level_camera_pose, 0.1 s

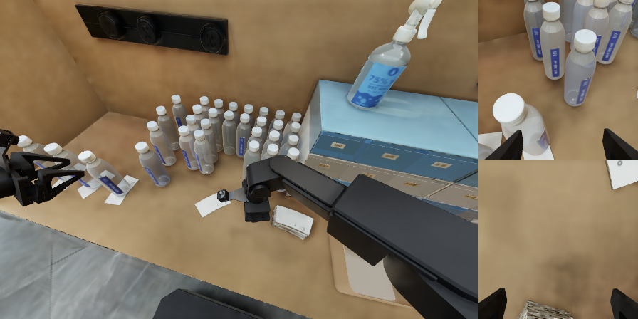R 58 513 214, 1 100 -1, -6 1 100, 80. L -393 337 233, 46 53 71, 84 0 -54, 61. Base. Camera 571, 2 78 62, 100 -3 0
R515628303501600499494501600080 L402584308546553571584500446061 B500500500

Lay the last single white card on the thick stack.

R508629305501600498485502599085 L402584308546553571584500446062
